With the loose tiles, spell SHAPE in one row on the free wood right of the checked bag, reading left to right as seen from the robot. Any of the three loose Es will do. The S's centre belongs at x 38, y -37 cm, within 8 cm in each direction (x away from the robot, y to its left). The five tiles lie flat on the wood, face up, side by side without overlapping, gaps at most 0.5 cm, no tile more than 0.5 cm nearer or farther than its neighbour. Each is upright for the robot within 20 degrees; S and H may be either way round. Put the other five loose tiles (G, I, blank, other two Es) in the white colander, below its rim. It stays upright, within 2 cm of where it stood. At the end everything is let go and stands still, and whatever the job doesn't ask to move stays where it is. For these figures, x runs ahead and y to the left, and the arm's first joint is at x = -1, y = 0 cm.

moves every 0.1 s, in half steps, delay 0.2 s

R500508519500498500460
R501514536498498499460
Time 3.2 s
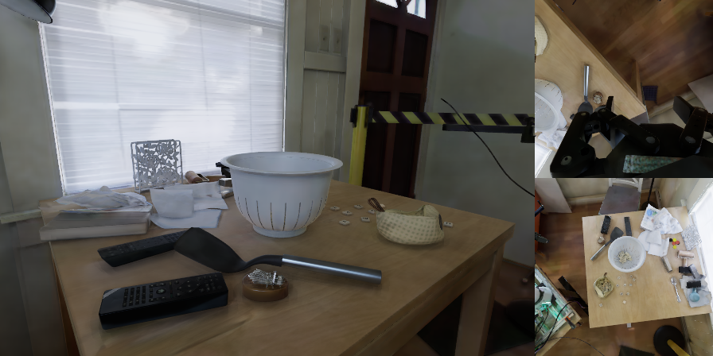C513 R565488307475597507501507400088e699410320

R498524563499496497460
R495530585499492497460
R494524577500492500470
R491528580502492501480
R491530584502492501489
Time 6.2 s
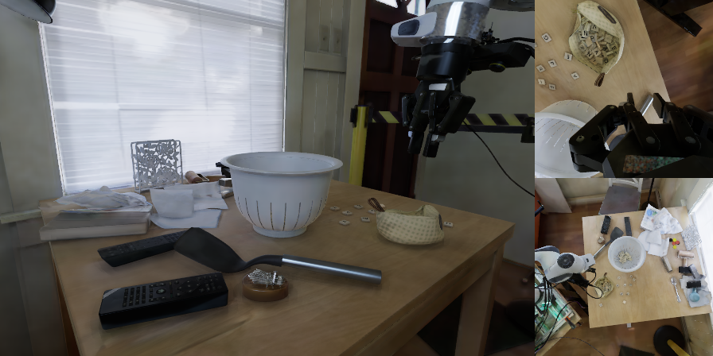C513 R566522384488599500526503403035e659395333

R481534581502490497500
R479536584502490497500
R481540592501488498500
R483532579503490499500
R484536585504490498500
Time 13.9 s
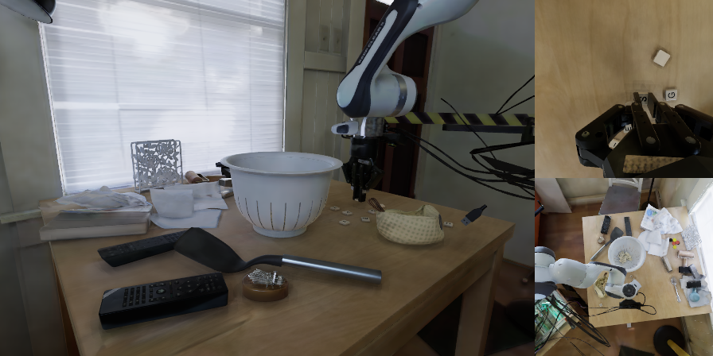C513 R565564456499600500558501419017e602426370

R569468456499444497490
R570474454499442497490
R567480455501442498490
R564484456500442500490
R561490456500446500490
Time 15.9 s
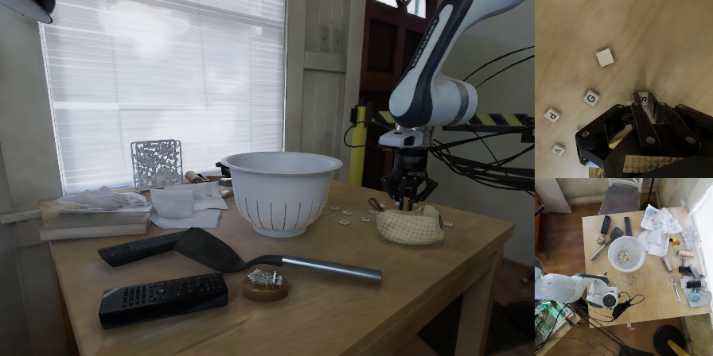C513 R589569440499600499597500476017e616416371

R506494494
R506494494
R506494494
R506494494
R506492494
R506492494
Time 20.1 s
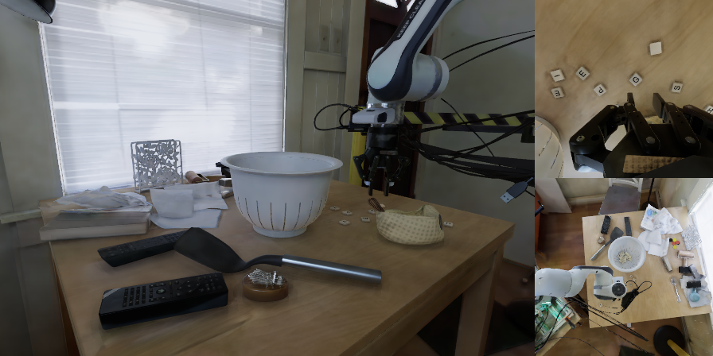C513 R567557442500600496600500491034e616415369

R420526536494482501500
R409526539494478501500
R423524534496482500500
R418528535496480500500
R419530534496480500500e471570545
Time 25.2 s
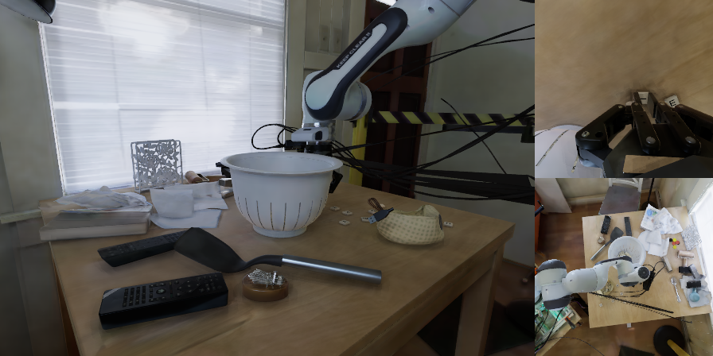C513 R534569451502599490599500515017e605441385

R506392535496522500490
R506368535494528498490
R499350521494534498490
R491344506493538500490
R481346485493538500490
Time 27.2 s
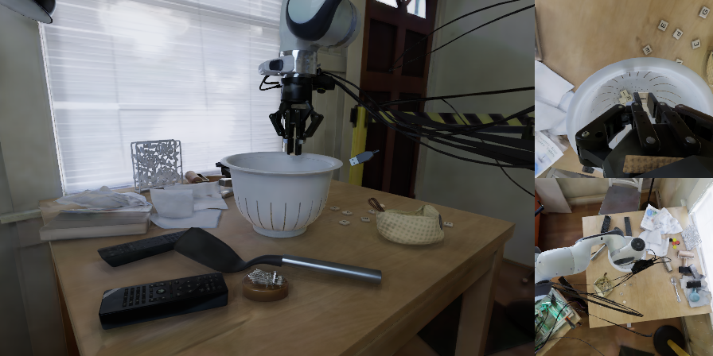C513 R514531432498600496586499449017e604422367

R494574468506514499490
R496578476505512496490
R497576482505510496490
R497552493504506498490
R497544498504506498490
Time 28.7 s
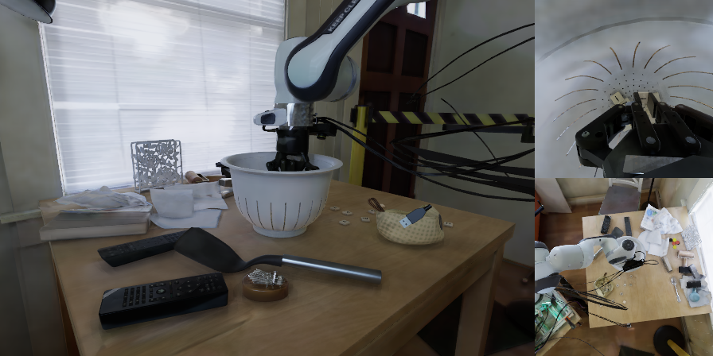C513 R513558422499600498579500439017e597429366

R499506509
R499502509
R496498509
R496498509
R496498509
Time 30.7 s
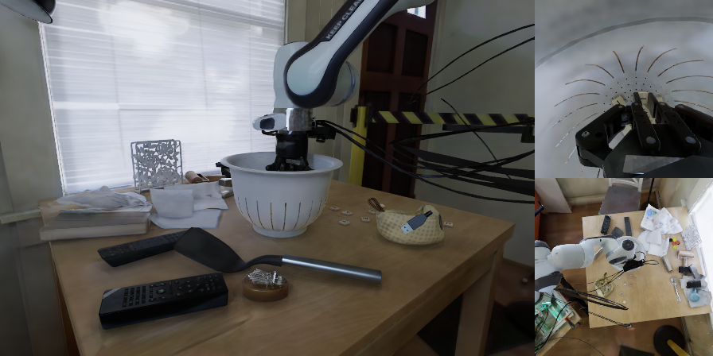C513 R513559423500600500579500439017e595430366

R501476498498500499517
R508442503497504501507
R516410505494508501500
R530374512492514505500
R542348515488518507500
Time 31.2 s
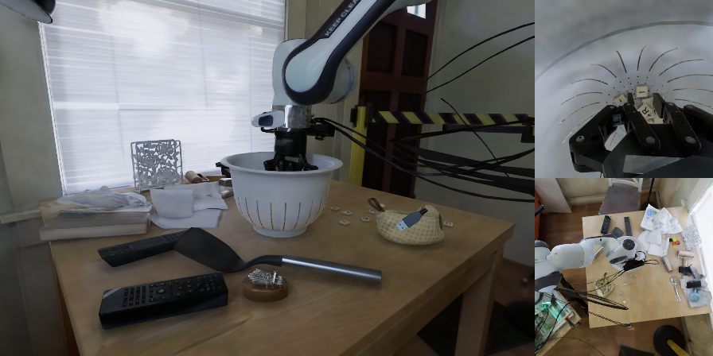C513 R512555424500600500578501438035e597428366

R557342522486522510500
R569346523482526513500
R583372527481528514500
R593396529482530517500
R595438530482528517500
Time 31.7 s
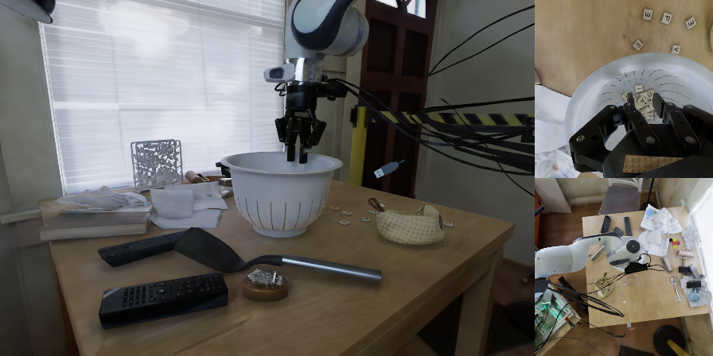C513 R519529433494600496568501426035e607418364

R595470530484528518500
R576490518486522515500
R566516516488522516500
R557534518489524517500
R545536515494520517500
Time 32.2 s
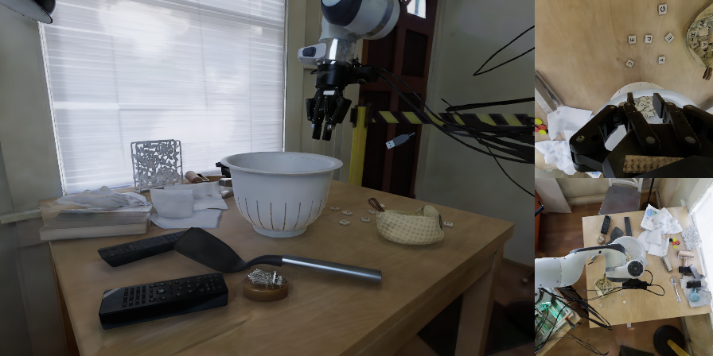C513 R534522443485598489552499415035e616412365

R538554515496522517500
R527570513496524517500
R520576510497524515500
R508586505499524516500
R497592501500524514500
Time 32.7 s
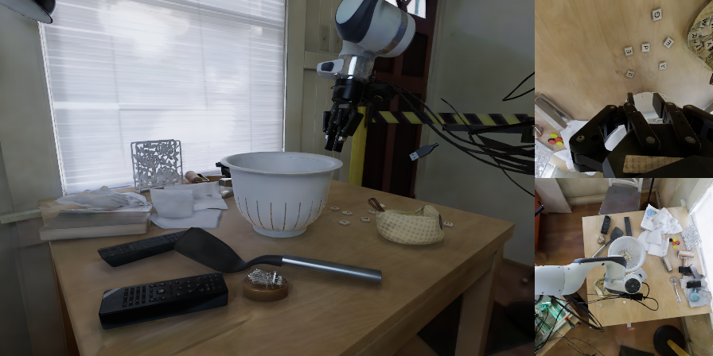C513 R541532447476596488538498407035e618414369

R491594496500526514500
R480594490500524514500
R474592488501524513500
R474582488502522511500
R482560491502516508500
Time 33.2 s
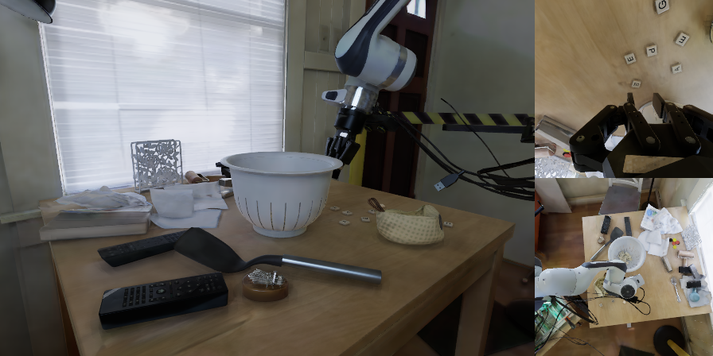C513 R539549446468594491522498403035e614419373

R482546491503514507500
R484534492501512506500
R481528493502512504500
R483526494502512504500
R483524496504512505500
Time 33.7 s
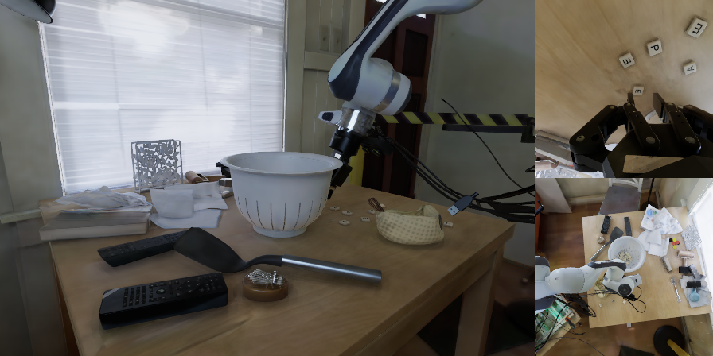C513 R535560444465593493515498401035e611424377

R484520499504510505500
R488516500502508504500
R491514503503506502500
R490514505503506502500
R490516505503506502500
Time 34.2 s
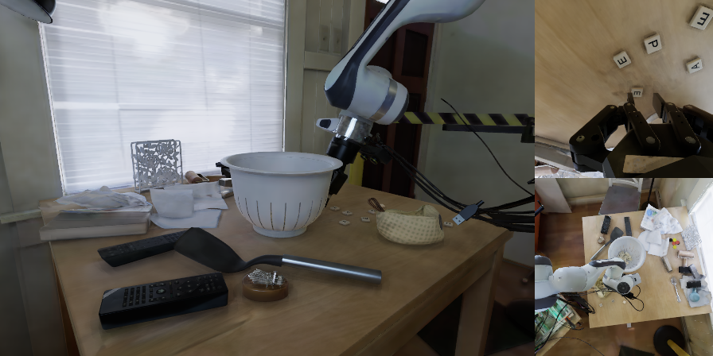C513 R533564442464593494512498401035e609427377

R491514503503504502500
R492510505503504502500
R494506506503504502500
R494502506503504502500
R497500505503504502500
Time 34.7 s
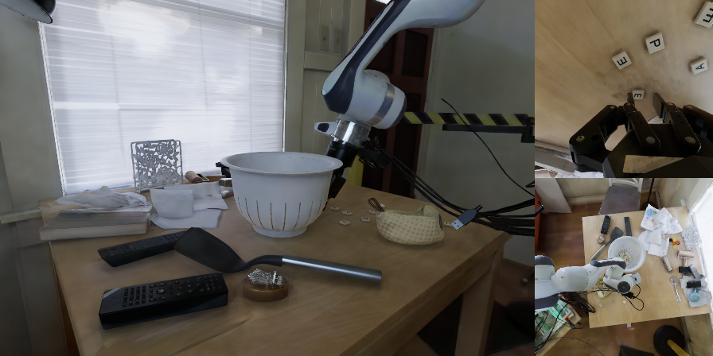C513 R532566442464593494512498401035e608428378

R497500505503504502500
hold
hold
hold
hold
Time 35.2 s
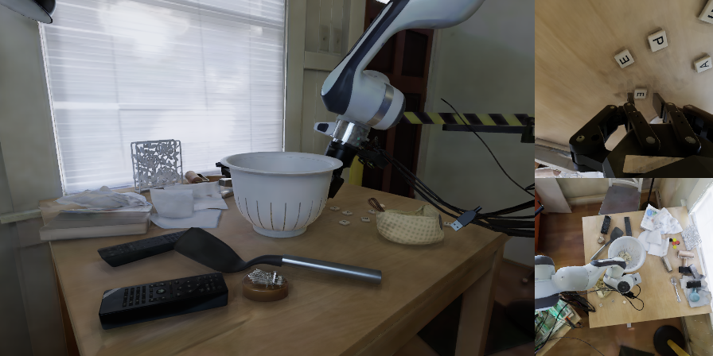C513 R531566443463593496510499400035e608429378

hold
R504500498
R504500498
R504500498
R498508499500500496500
R493516500500500493500
R492518502502500494500
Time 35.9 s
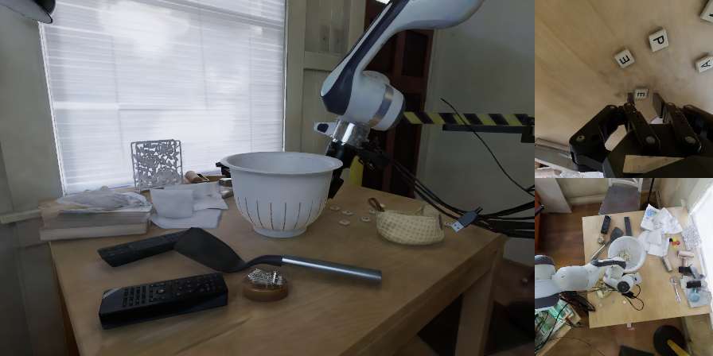C513 R531566443463593496509500400035e607429378

R491518503502502494500
R496514507
R498510511
R500506512
R500504512
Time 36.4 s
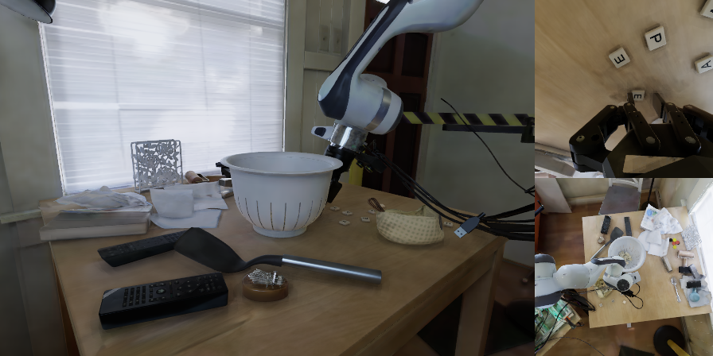C513 R530569442465593496510500401035e606430378

R500502512
R498502511
R498502511
R498502511
R498502506499500497465
R501500503499500497465
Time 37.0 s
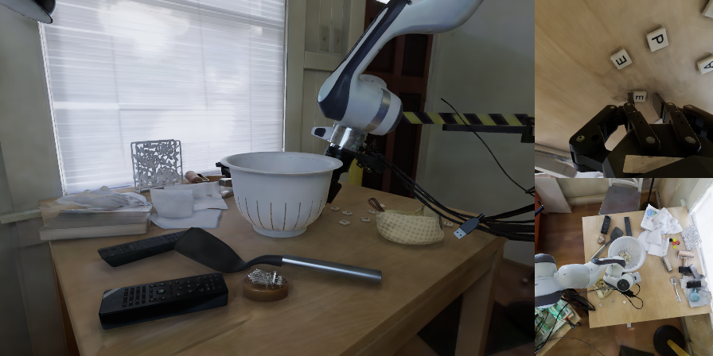C513 R530569443465594497509500400035e606430378

R500500500498498499469
R501498498498498499478
R505492496498498499483
R509482497497500501483
R525456502497498501483
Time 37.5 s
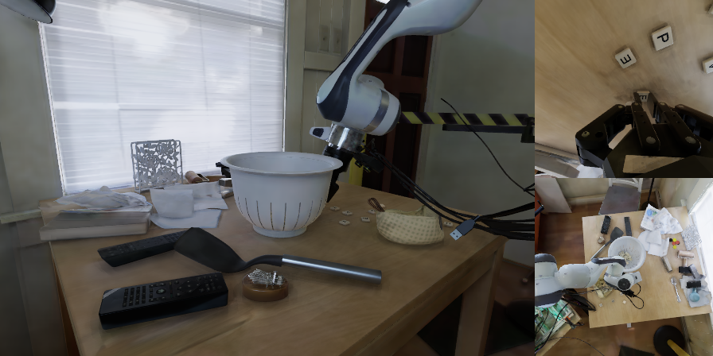C513 R530569444466594498509501400017e605430378

R541428507497496501490
R556392510497494498490
R569364507497492498490
R568344494498492496490
R565332480497494493490
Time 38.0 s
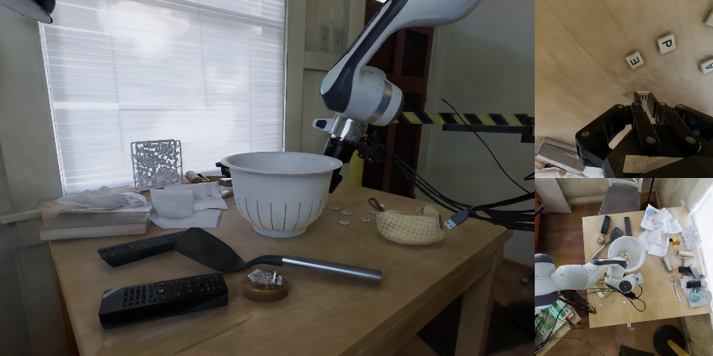C513 R534559449467594498511501401017e609425375

R548334462497496491490
R533340448498498489490
R508362432499500487490
R490382423500502486490
R472416413498504485490
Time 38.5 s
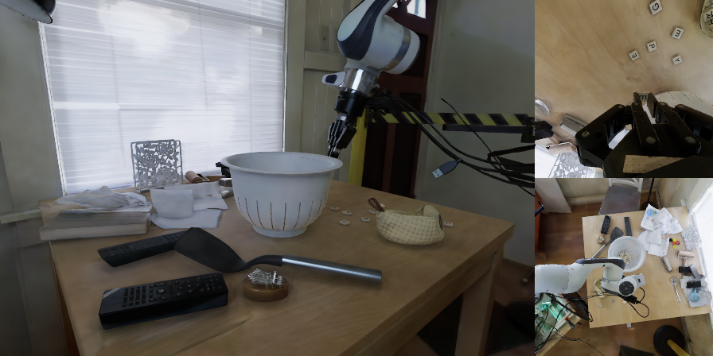C513 R540530449473596498513501401017e616412365

R462444411498506485490
R472470429499504487490
R467494436499506487490
R463508439499508487490
R465512447498506489490
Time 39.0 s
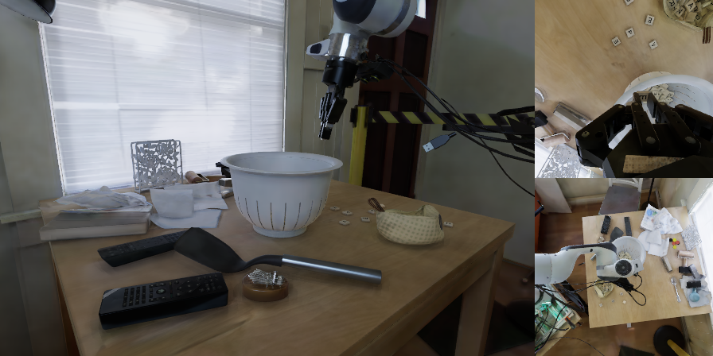C513 R532520436482598499509501400017e617407357

R459528450499506487490
R456544453499508487490
R458550459499508487490
R459566464498508489490
R462574471498508489490
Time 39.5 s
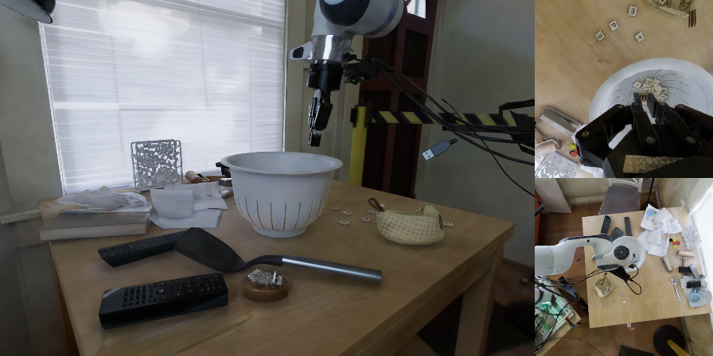C513 R524525426489599500504501400017e612409355

R463580476499508490490
R467586481501508491490
R468588484501508491490
R469584489502508494490
R474560495501506498490
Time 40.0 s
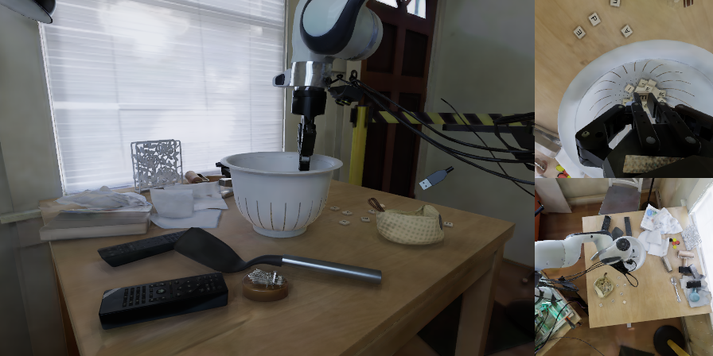C513 R519540420497600499498499400017e603416357

R478550500503504499490
R483542504
R485538502502502501490
R486536500
R486530500502502501490
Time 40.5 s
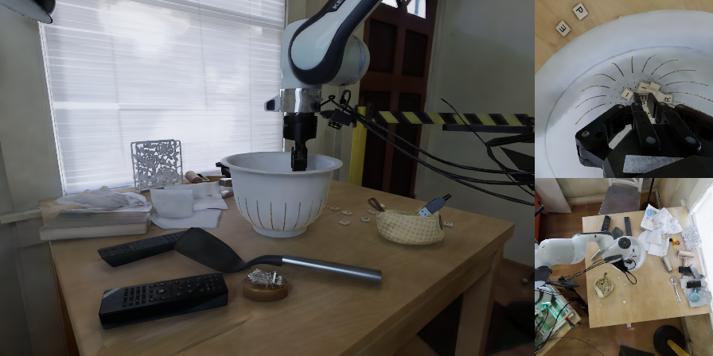C513 R517551418501600499495499400017e597423358

R487524499
R488520500
R490518501
R492518502
R492520502
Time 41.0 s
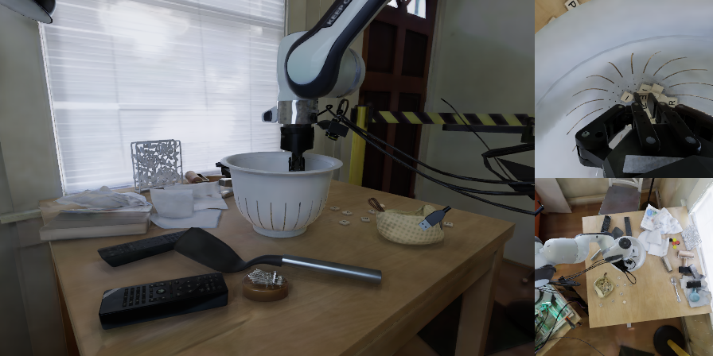C513 R516556418502600499494500400017e595426359

R492514502
R492510502
R492504502
R492500502
R493500500
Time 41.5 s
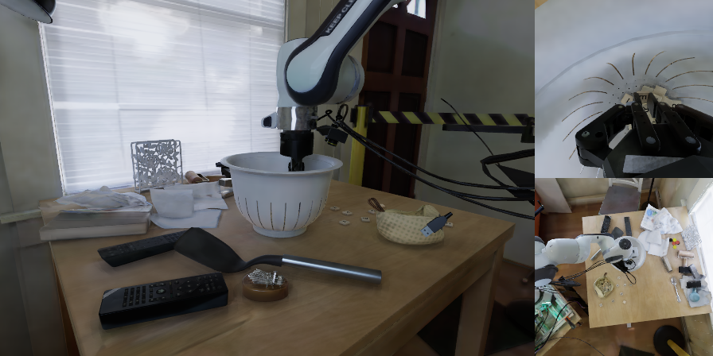C513 R516559418502600500494500400017e594427359

R493500500
R494500498
R495500497
R498502496
R499502494
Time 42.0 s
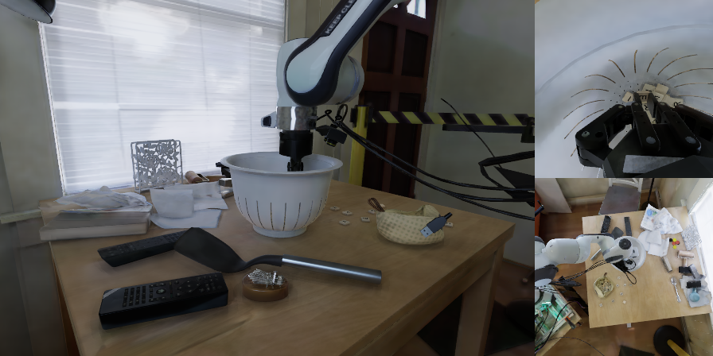C513 R515559419501600501494501400017e593427359

R500500496
R500500496
R500500496
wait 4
R501498498497500501520
R501498498497500501520
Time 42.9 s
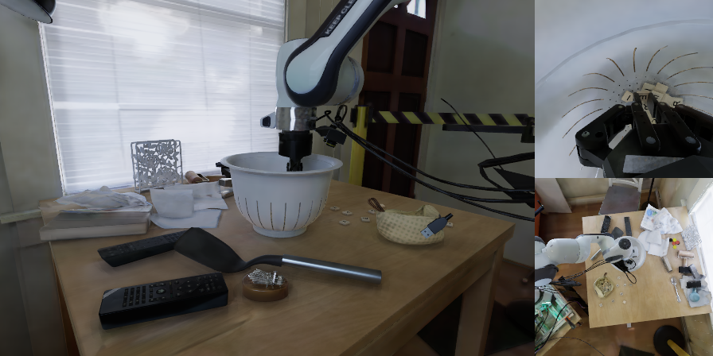C513 R515559418500600501494501400017e593427359

R501486498500500500519
R503474499500500500511
R509442501
R516412501499498497500
R533382497499498494500
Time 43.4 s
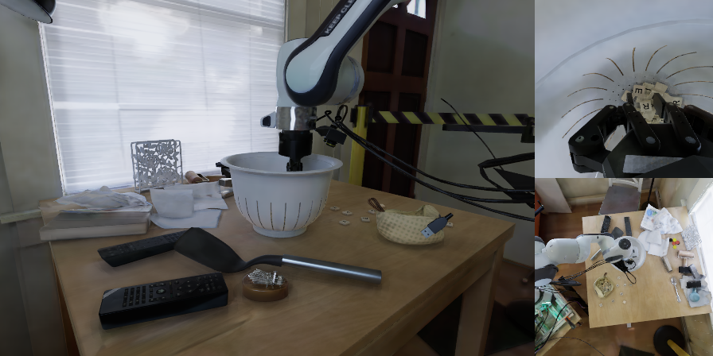C513 R514558418499600501493501400036e595425359

R550362496497498491500
R570354498498498489500
R585354500500498486500
R602372504501498484500
R613388509501500484500
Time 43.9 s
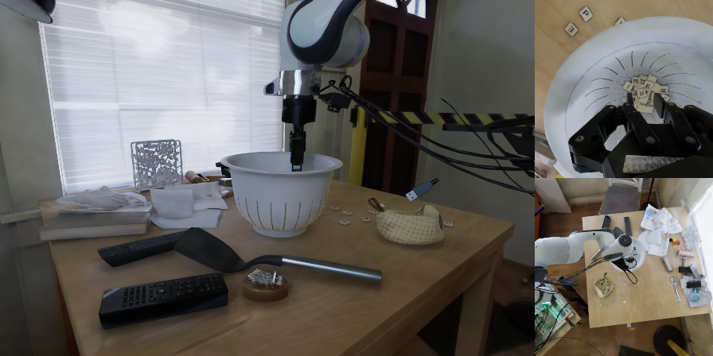C513 R518536420500600499493499400036e602417355

R620422513499500483500
R623448515499502483500
R602470511501502484500
R598496513501502484500
R597514515501504484500
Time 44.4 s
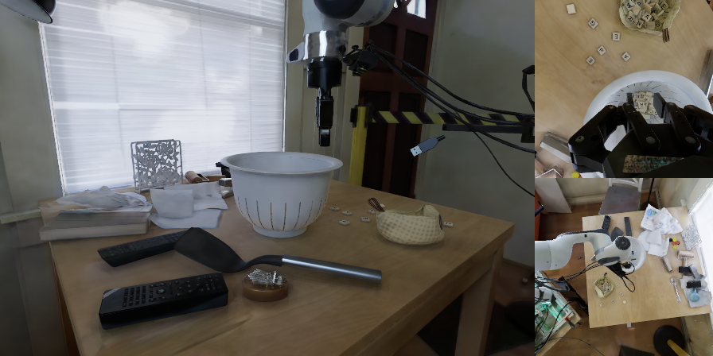C513 R534522423505600498491499400036e612408352

R587518513501502487500
R579534517501504487500
R572546520502504489500
R566556523504504491500
R557570527505504489500
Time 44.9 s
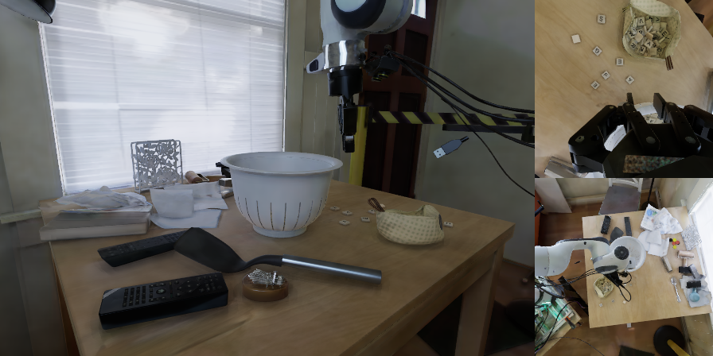C513 R547528424511599496487497401036e615407353

R548582529505504489500
R540588530505504489500
R530570527504504491500
R523572527504504491500
R519574526505506492500
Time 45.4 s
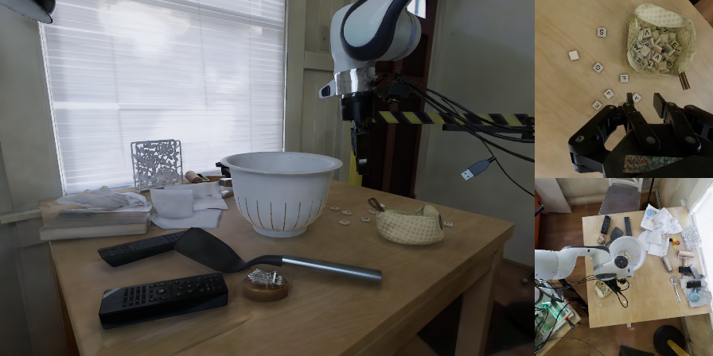C513 R556542427515599495484497401036e612410356

R516578527505506492500
R513566525504506493500
R509560523504506493500
R502548523503506495500
R498540522503506495500
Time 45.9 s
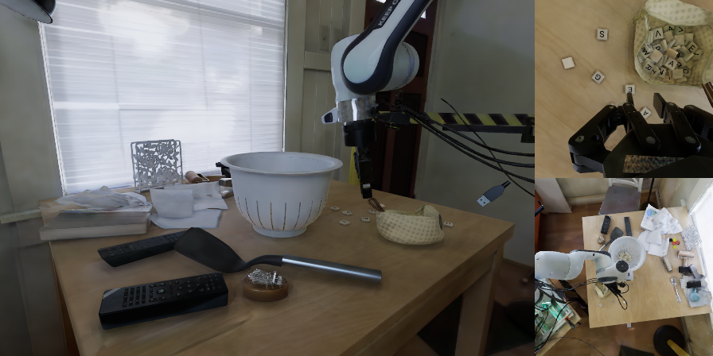C513 R559555428518598495482498402036e607415360

R496536521503506495500
R494530520502506497500
R494526520502506497500
R494520517502506497500
R494520517503506499500
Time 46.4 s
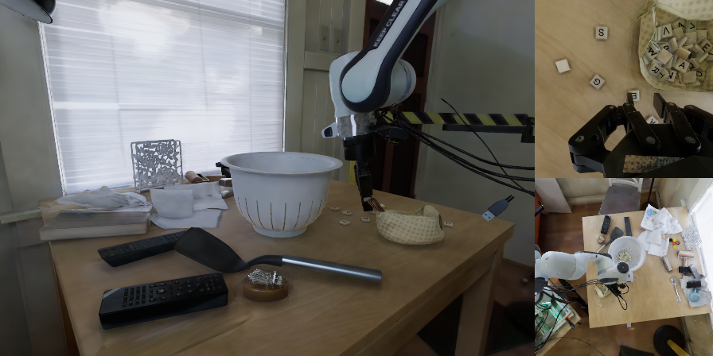C513 R560562429520598495481499402036e604419363

R495520516503506499500
R496520514
R497516512
R494510513
R492504512
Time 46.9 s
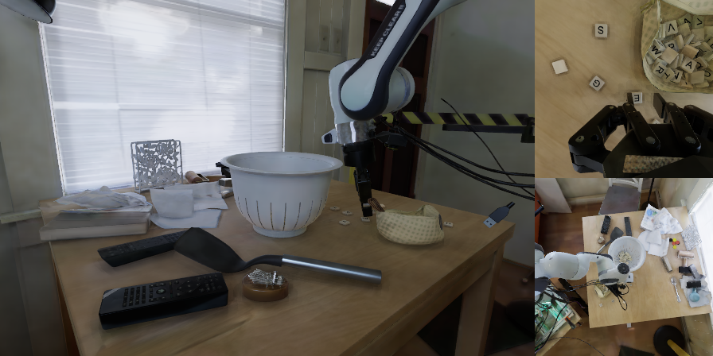C513 R561565429520598495480499402036e602421364

R492502512
R492500512
R492500512
R494502510
R497502508
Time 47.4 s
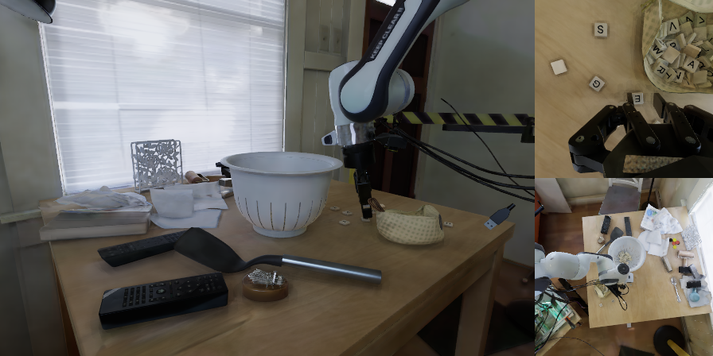C513 R560566430520598495479499402036e602422364

R500502504
hold
hold
R504498498
R502496497
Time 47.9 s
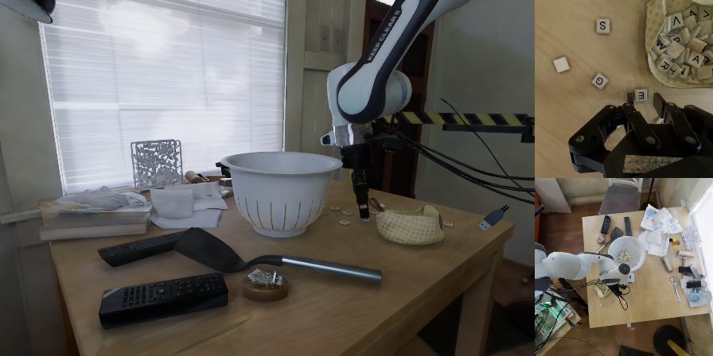C513 R559566431520598496478500402036e601423365

R502496497
R502496497
R504496498
R502496497
R502496497
R501496498
hold
R502506501501500503500
R502514501502502508500
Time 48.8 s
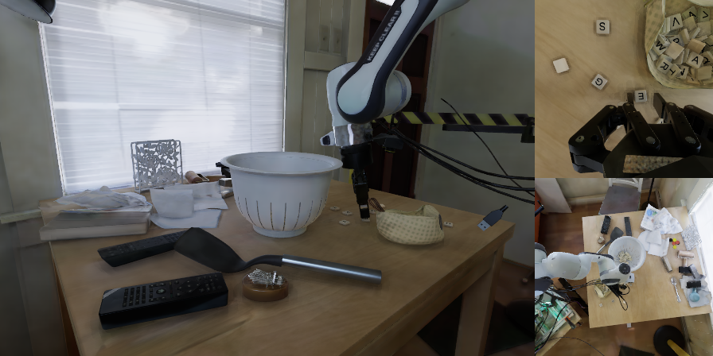C513 R560566431520598495478500402036e601423365

R503518499502502508500
R503520499503502507500
R504520498503500507500
R499518497503500507500
R498516499503500507500
R497516501503500507500
R497514501503500507500
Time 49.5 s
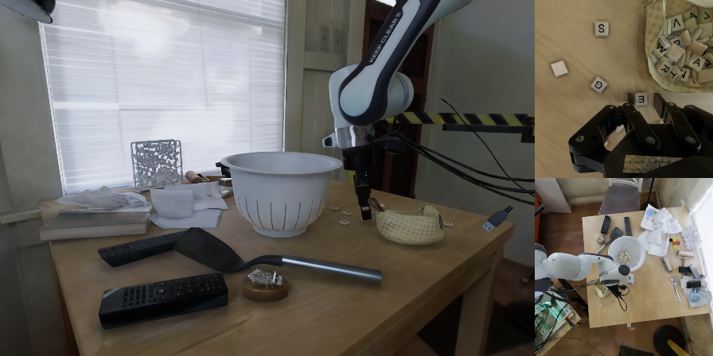C513 R561568431520598495477499403036e602423365

R497514501503500507500
R498510499
R500506500
R499502502499498502464
R499498502499498502464
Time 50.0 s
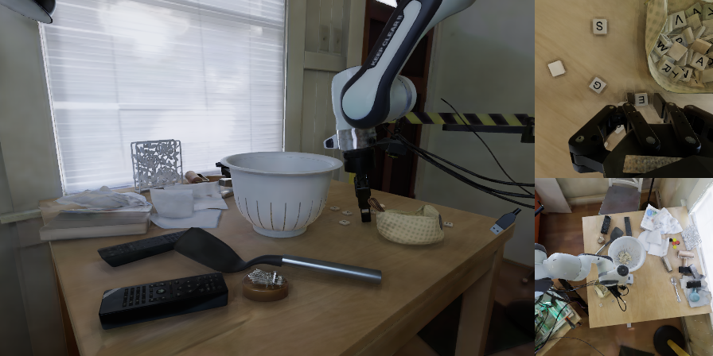C513 R561569430518598496477500403036e602423365

R497498501499498502467
R497498501500498500477
R497490501500498500483
R494482501500500500483
R494450498500500500483
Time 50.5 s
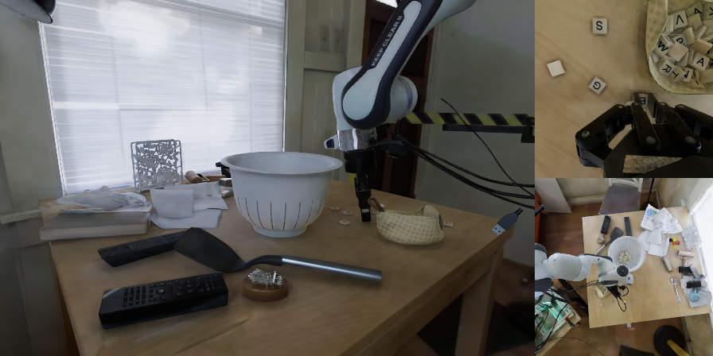C513 R561569430517598496477500403017e602422365

R492420495501498503490
R490382486
R493354474499498502490
R493336462
R493330455500496500490
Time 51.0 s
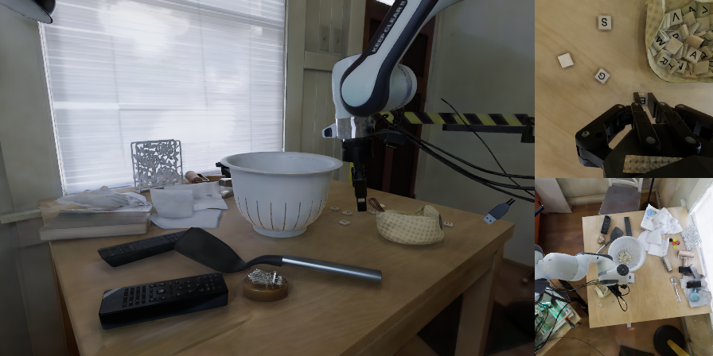C513 R557558432513599497478500403017e606418362

R485336453500498500490
R481348452501498498490
R468372453503502499490
R457394456
R442430461504508498490
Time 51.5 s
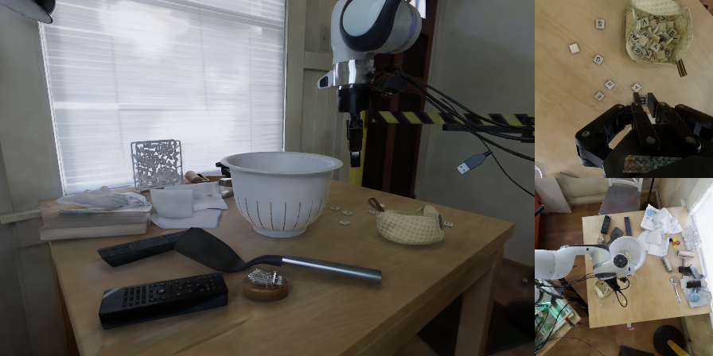C513 R549530425507600497480498402017e615407353

R430458465504510498490
R444480476503508495490
R442504479502510494490
R437520483500512496490
R439528487500512496490
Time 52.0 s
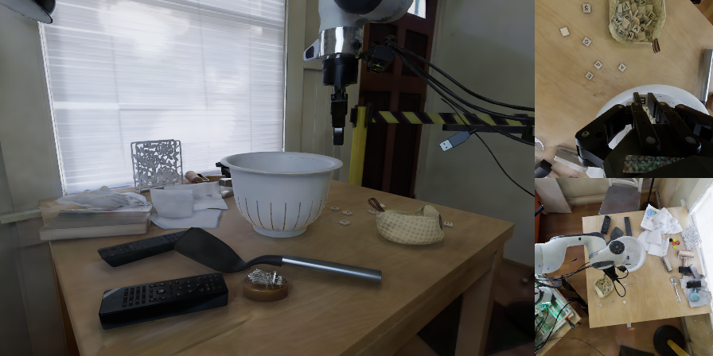C513 R536521418503600499478499402017e616405349

R434544488499512497490
R431556489501514498490
R433558493503514499490
R437570495504514500490
R441578495503514502490
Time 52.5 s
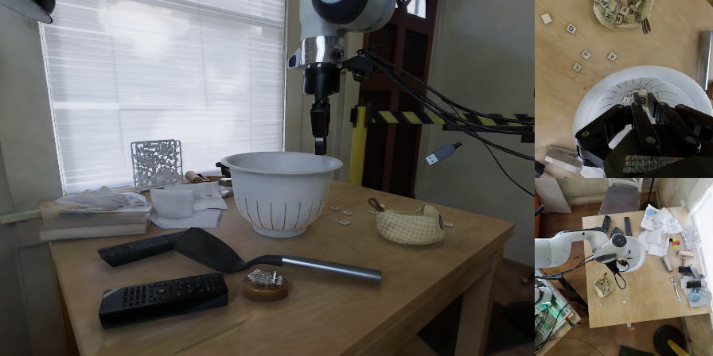C513 R526528415503600498473499404017e609410351

R447576497503514502490
R453582499502514501490
R458580499503514499490
R462576500503514499490
R468566501503512499490
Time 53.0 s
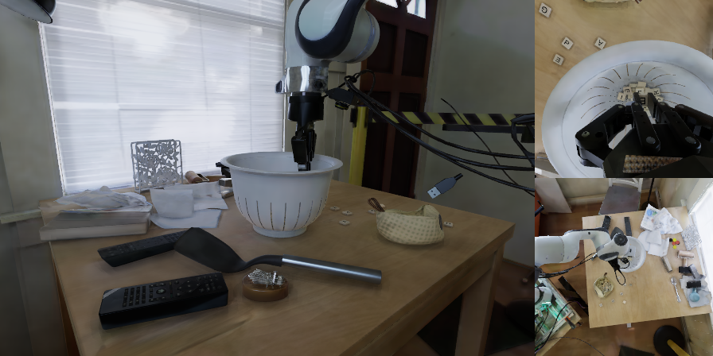C513 R518543413501600498467499405017e601416354

R473556502503510499490
R477546502503508499490
R479536503503508499490
R480528501503508499490
R483520501503506499490
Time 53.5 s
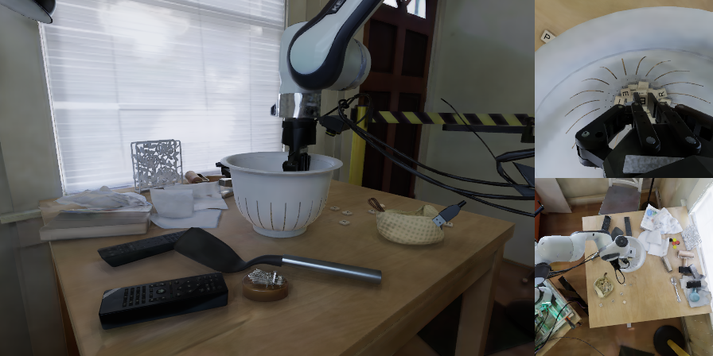C513 R515554413500600499464499407017e596422356

R486518500
R488518500
R488520500
R488522500
R488518500
